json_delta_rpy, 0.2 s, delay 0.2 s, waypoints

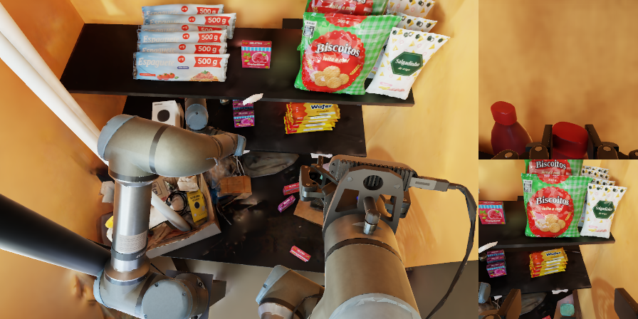R 273 -145 1024, 80 -17 -58, -13 -99 11, 88. L 826 306 561, 89 25 -37, 27 -96 0, 33. Camera 82 0 1462, 39 8 -92, 9 -99 -5

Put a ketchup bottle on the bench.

{"left": {"position": {"x": -26.4, "y": -12.8, "z": 2.4}, "rotation": {"roll": 0.0, "pitch": -0.2, "yaw": 0.1}, "grip": 0.35}}
